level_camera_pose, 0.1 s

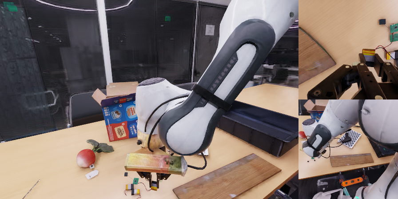R 7 418 366, 1 100 1, -99 1 13, 20. Camera 506, -1 32 95, 100 2 0
R502605341501600501401501513020

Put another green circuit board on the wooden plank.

R503604340501600499401501511000
